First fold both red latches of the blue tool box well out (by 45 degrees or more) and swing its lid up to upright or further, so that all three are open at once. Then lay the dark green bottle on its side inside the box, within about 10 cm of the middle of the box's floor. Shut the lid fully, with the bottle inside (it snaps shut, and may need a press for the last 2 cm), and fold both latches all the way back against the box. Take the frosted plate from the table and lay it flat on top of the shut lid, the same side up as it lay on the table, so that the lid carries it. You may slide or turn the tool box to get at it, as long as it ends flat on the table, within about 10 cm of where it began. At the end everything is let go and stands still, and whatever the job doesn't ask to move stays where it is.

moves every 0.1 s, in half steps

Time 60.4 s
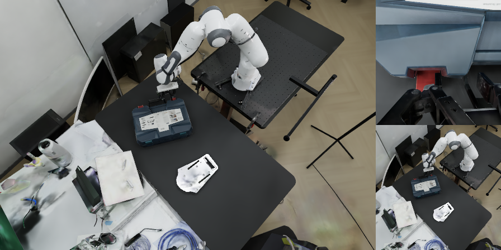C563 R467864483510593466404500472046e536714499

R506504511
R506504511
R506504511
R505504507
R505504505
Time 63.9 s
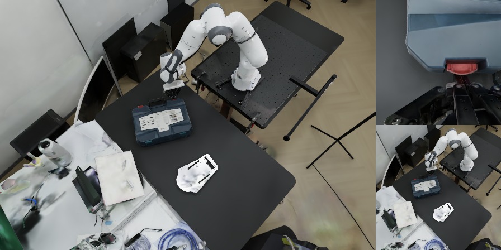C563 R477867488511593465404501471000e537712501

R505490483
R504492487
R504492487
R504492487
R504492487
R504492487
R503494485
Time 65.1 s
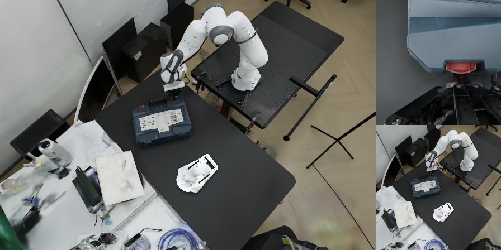C563 R478866486511593464404500472000e539710500

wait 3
R494486513
R491470528
R467442541498498502500
R447420555499496506500
R399422558500494510500
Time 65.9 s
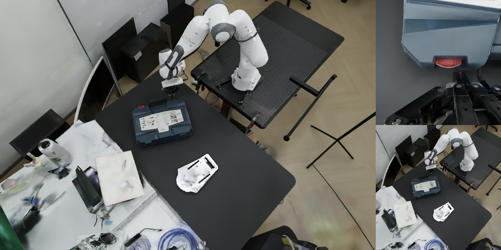C563 R474859487509592462404498472000e541708501

R360432555500492512500
R329466541500490512500
R311500532502490512500
R305546523504488511500
R303584515506488511500
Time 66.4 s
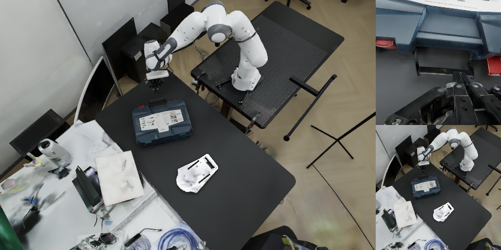C563 R443845488500591459406486468000e537713503

R314624507506488511500
R323650499504488511500
R357668497504490509500
R386674500502490510500
R424654507503492507500
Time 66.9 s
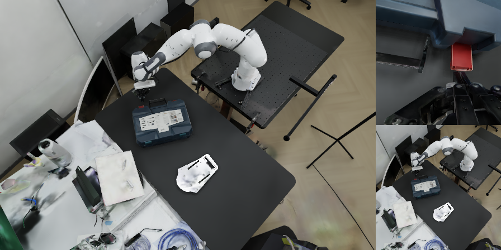C563 R421862482497591459409480463000e522737502

R447628512503494507500
R461588522503496507500
R467556529503496507500
R475536527503496507500
R480530524503496506500
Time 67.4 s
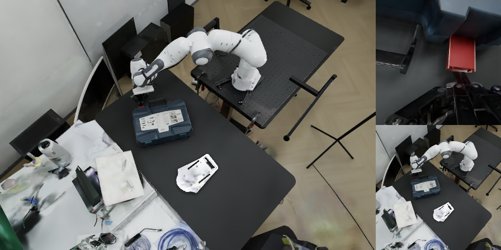C563 R416874480496591458410478462000e519751502

R486530523503496506500
R491534518505498505500
R496534511505498503500
R498536500505498503500
R502530489505498503500
R506526480505498503500
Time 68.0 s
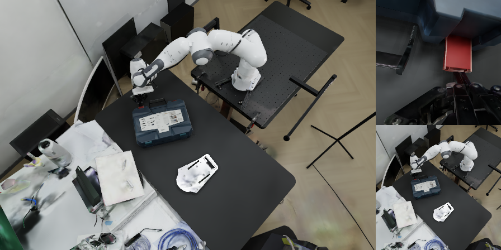C563 R415873478495591458411477461000e519751502

R508516480505498503500
R511508484
R512500489
R515494495
R518490497
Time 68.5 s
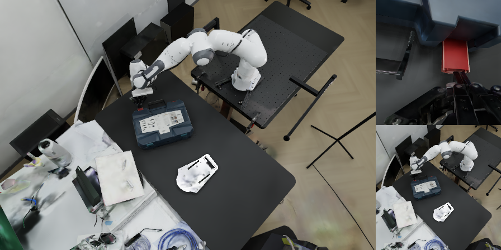C563 R414871474494591458411476461000e520749500

R520488496
R521490494
R523492494
R524498495
R522502498
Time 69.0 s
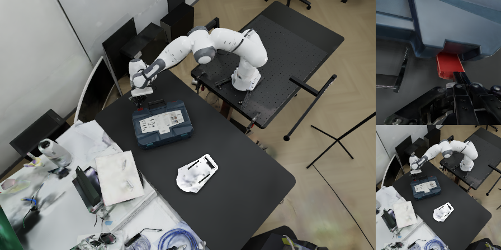C563 R415865470493590457411475461000e521744498

R522510500506500499500
R521514502506500499500
R518518511506500499500
R515522515506500499500
R512524522506502499500
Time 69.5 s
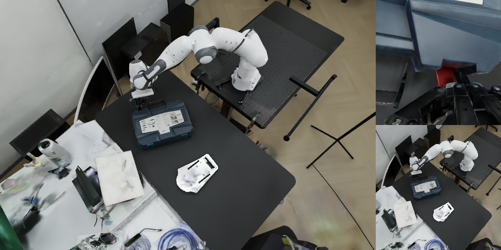C563 R417863465495590457412476460000e522742497

R509524527506502501500
R506522529506502501500
R504520530506502501500
R504520530506502501500
R504520530506502501500
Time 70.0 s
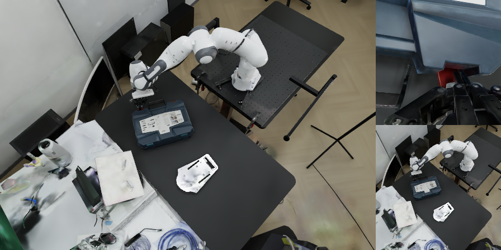C563 R418863465495590457411476460000e522742496

R503518528506502501500
R503514524
R499508518
R498504513
R497502507
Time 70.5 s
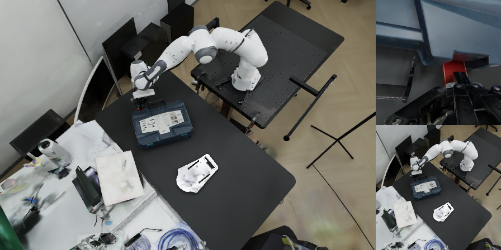C563 R418866468494591459411477461000e522742497

hold
hold
hold
hold
R483484530500496500500
R467468561500494500500
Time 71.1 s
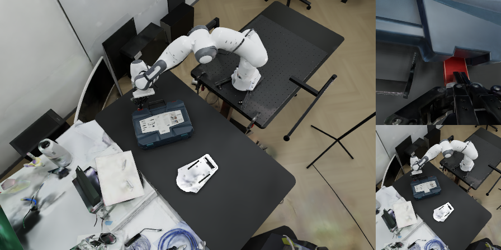C563 R418865470494592461411477460000e522743498

R458512569500492500500
R459562563498488498500
R472594532496488499500
R480610502496488501500
R484584483496490501500
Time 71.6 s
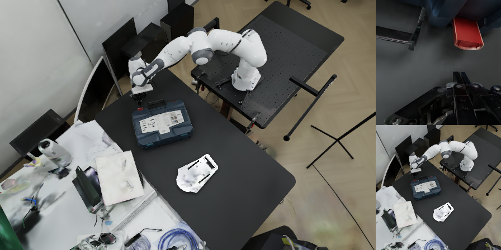C563 R414872481496592462412479458000e519750502

R485548474494490503500
R482518479494492503500
R483502485494494503500
R486500489496494503500
R492502489496494501500
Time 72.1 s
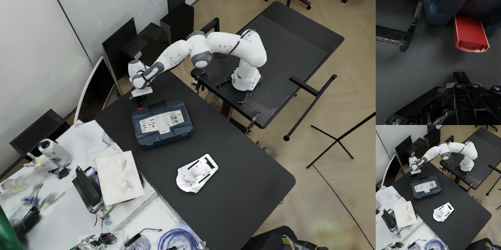C563 R413877479496592461413478456000e518757502

R494506491496494501500
R497508496
R498506498
hold
hold
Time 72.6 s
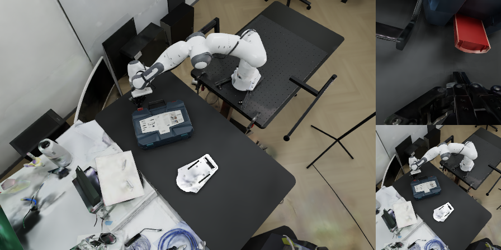C563 R412878478497591460414477454000e518759503

R500496498
R502496498
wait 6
R507496493
R510494486500502500500
R514492477
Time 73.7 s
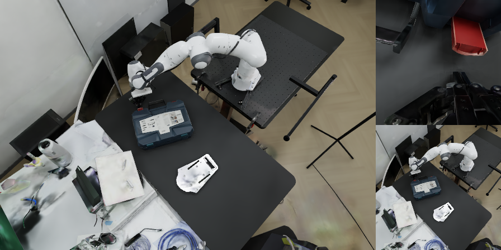C563 R412878477497591459414477454000e518759503

R517490470
R518484466
R517478462
R514470467502506502500
R513464473502506502500
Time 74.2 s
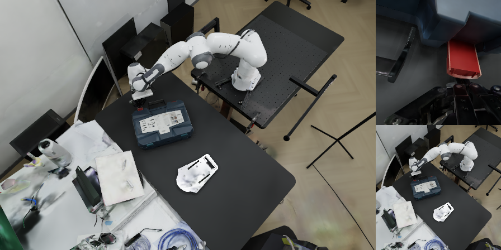C563 R414876471498591458415476452000e518757500

R512460479502508500500
R513460483502508500500
R515460481502508500500
R516460479502508500500
R516464477504508499500
